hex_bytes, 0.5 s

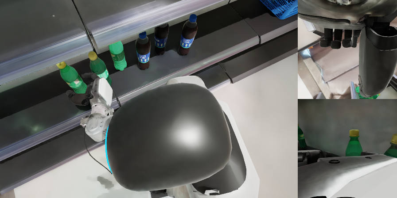R -260 584 306, -85 6 52, 52 3 85, 67, tips -47 60 198, -47 144 205, -40 77 130, -64 82 125, -80 90 121. L -169 628 -193, -91 15 39, -42 -24 -88, 104, tips 6 43 197, 11 170 209, 21 89 128, 40 92 130, 61 100 128. Camera 785, 0 92 39, 100 0 0

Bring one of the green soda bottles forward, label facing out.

88D8228B473E7D27F65A4800800800800800800800800800800800800800800800800800800800800800000800800800800800800800800800800800800800800800
